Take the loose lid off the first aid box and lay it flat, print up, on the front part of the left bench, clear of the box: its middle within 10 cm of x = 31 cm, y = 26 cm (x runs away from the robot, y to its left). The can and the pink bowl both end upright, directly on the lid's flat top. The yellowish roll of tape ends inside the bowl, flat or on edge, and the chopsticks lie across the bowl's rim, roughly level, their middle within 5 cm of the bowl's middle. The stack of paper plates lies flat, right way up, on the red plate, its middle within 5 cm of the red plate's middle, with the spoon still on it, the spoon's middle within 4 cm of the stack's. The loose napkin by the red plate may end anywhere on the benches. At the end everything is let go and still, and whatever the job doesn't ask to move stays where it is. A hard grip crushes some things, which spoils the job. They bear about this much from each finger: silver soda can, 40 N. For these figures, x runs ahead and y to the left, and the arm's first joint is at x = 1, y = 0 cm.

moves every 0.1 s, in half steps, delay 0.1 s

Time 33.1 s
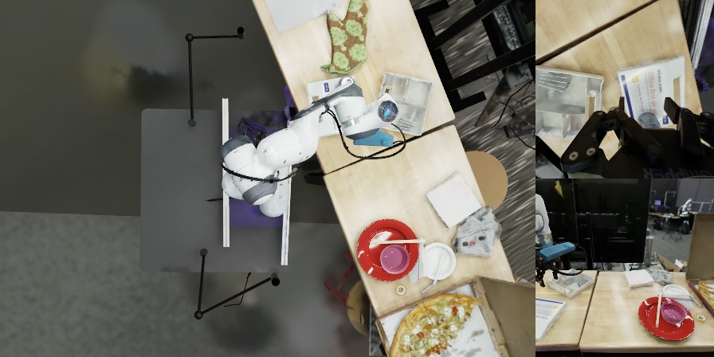C588 R603956306498600502400498504064e497861260

R566528317496496494500
R569530316496496494500
R569530316493496495500
R569532316493498495500
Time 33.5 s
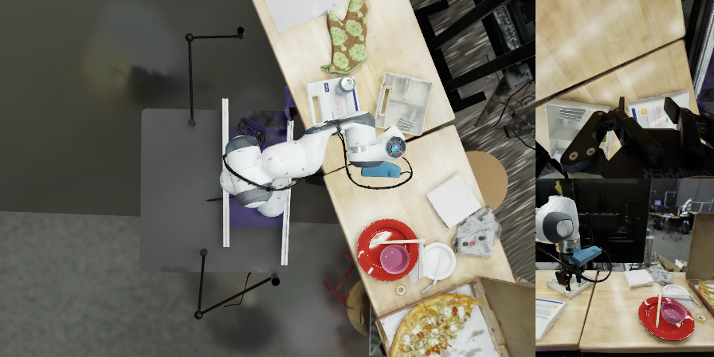C588 R610959279499600503400498503064e497861259

R572534320494498498500
R574536319494496498500
R577538317494496499500
R581536317496496500500
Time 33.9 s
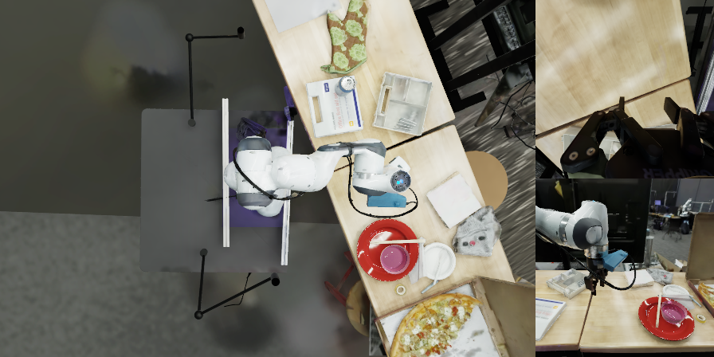C588 R617961253500600502400500502064e503860258

R584534316495496502500
R587534313495496502500
R588536311495496502500
R589538310495496502500
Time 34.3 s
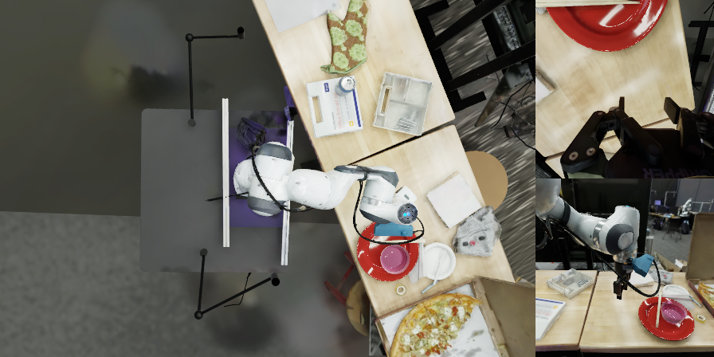C588 R624964227501600503400501501064e514858253

R590540308495496502500
R590540306494496504500
R589542303494496504500
R589544303494496504500
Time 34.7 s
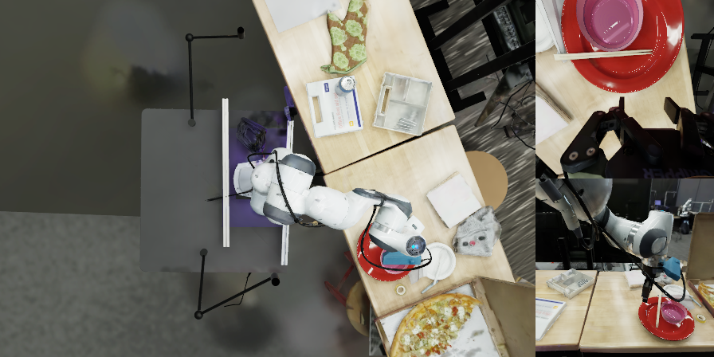C588 R633966201502600503400502500064e529859245

R588546303496496505500
R586548302496494505500
R583548303498496506500
R580548310499496506500
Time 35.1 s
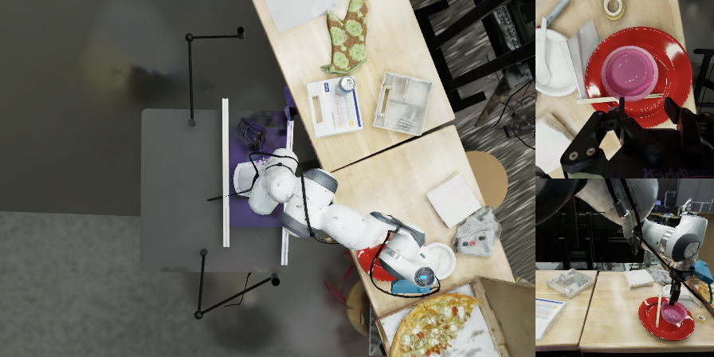C588 R642969174503600500400503499064e545864235

R579548318499496506500
R572546344502498505500
R567544366
R554542401
